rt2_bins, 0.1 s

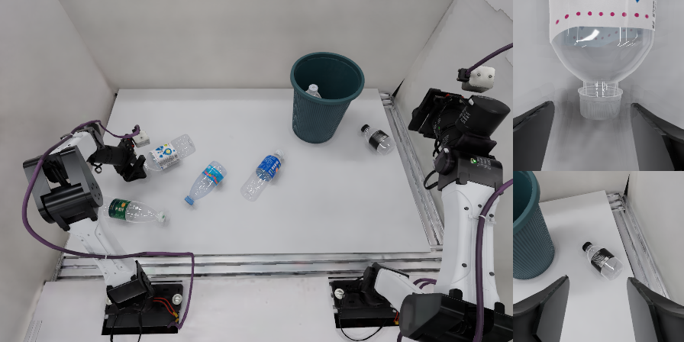R 348 -410 352, 94 -22 -26, -23 -97 -2, 50. L 411 392 32, 37 -51 -77, -82 -58 -1, 67. Camera -108 11 854, 52 -2 -86, -2 -100 1

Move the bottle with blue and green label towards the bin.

0 128 128 128 128 128 128 119 128 128 128 128 128 128 77
